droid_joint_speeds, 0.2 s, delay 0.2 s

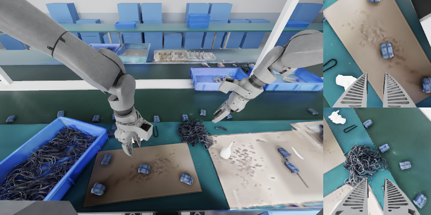R joints 52 -68 -140 -108 59 -39 36, 359 -262 112, 15 31 -94, 90 -44 0, 44. L joints -53 35 142 -134 -48 41 -30, 204 143 65, -1 1 -100, -90 45 1, 45. Base. Camera -108 23 596, 75 -1 -67, -1 -100 0

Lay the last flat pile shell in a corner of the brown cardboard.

[0.00, 0.00, 0.00, 0.00, 0.00, 0.00, 0.00, 0.62, -0.02, 0.07, 0.21, 0.47, 0.61, -0.74, -0.41, 0.61, 0.000, 0.000, 0.00]
